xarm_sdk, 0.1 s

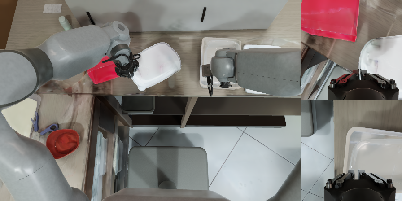R 509 -249 47, 20 -23 -95, 98 5 20, 11. L 506 153 108, 4 1 -100, 50 -87 1, 5. Camera 148 4 918, 30 7 -95, 2 -100 -7
right.set_servo_cartesian([508.8, -248.6, 47.4, 168.2, 13.9, 89.8])
right.set_gripper_position(107)
left.set_servo_cartesian([506.4, 152.6, 108.1, 179.5, -2.2, 30.0])
left.set_gripper_position(51)

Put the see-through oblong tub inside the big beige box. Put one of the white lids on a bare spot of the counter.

right.set_servo_cartesian([508.8, -251.0, 47.3, 168.2, 14.3, 89.8])
right.set_gripper_position(201)
left.set_servo_cartesian([515.6, 138.9, 76.9, 179.5, -2.2, 27.0])
left.set_gripper_position(0)
